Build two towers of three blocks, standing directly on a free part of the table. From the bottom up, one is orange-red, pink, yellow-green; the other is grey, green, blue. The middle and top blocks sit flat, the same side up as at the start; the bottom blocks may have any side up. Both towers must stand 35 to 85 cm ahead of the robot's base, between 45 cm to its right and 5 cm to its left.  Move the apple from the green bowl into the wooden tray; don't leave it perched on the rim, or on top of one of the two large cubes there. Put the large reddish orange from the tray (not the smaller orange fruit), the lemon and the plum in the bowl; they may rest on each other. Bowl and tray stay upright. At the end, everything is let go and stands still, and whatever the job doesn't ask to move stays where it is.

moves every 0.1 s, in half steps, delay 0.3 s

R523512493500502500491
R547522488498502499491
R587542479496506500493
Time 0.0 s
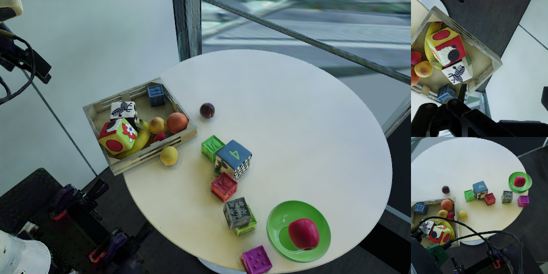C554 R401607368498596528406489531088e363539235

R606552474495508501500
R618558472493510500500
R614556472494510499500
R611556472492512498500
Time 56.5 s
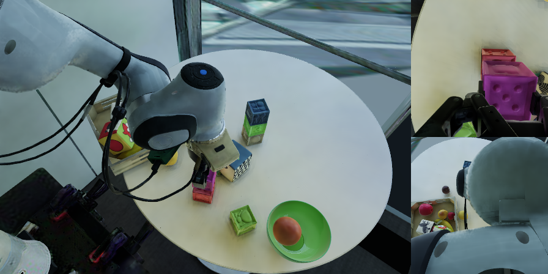C554 R499663333500600500522500598050e410528298

R501520503
R502512501
R502508501500498500529
R502504501500498500529
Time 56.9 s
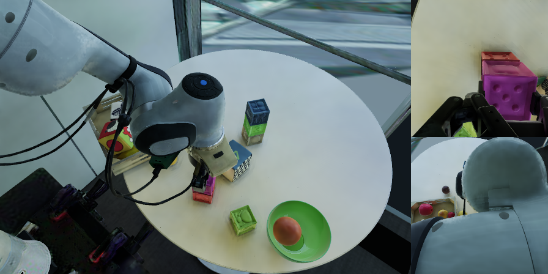C554 R499670334499600500524500597050e413529301

R502502501501500498529
R504502500501500498520
R500502500500500500511
hold
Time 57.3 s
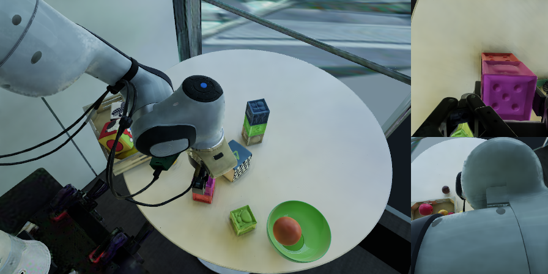C554 R499671334499600500523500597063e414530302

hold
hold
hold
R502476501
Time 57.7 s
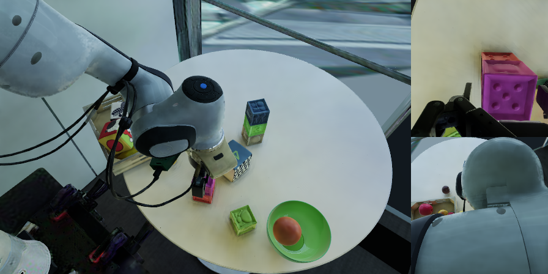C554 R499671334500600500523500597078e413529301

R502452501
R484432511500508500500
R468434523498516499500
R440474555497528501500
R423506573497540501500
R416538583498544499500
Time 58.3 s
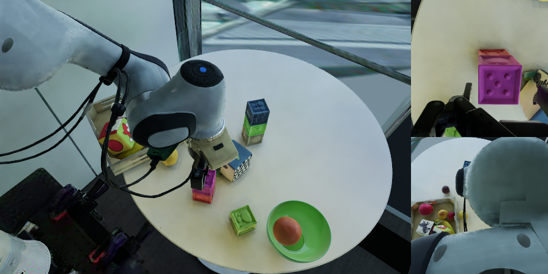C554 R498661336500600501528499596078e409527298

R421546579499548497500
R431556566498542499500
R441558561500532500500
R464548542500520500500
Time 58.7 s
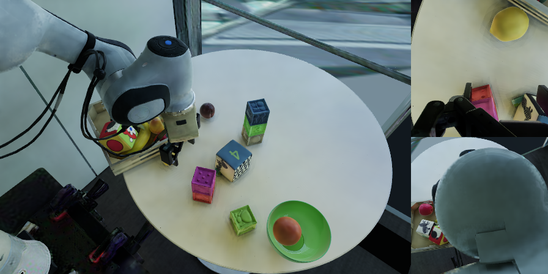C554 R482663351500600500555500583078e404526298

R481536521501512498500
R495514504
R497504501
hold
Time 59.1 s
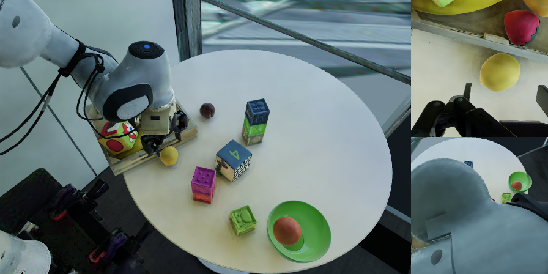C554 R472674362500600500572500570078e405528307

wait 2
R498516499
R497532498
R498544499
R501542503
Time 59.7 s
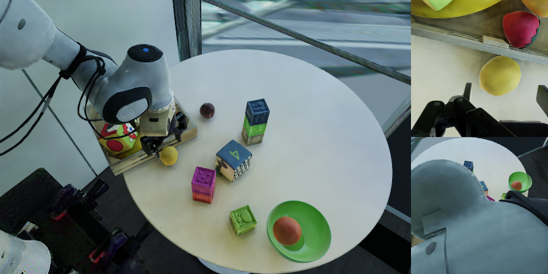C554 R471675363500600500573500569078e406529309

R501532503
R503528502
R502518501
R502512501
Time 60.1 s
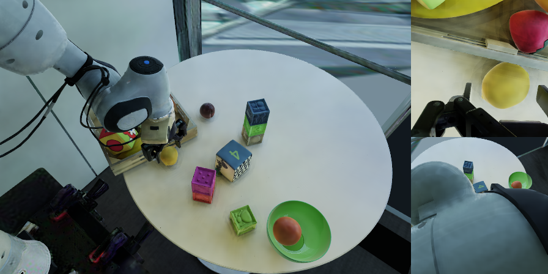C554 R471683362500600500573500568078e409532313

R502504501500498500460
R502504501500500500460
R502502501500500500460
R502502501500500500460
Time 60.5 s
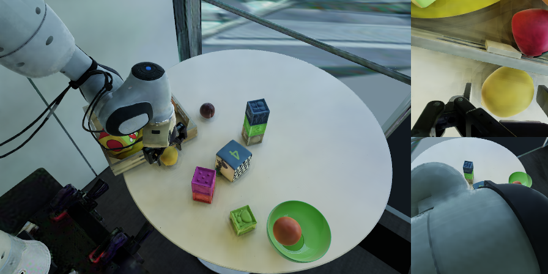C554 R471687362500600500573500569077e410534316

R500502500500500500460
R500502500500500500460
R500502500500500500460
R500476500500500500460
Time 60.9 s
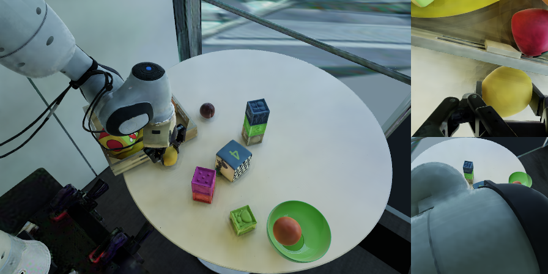C554 R471687363500600500573500569056e410534316

R500450500
R509402493497492501490
R514376485496484500490
R549388464495474497490
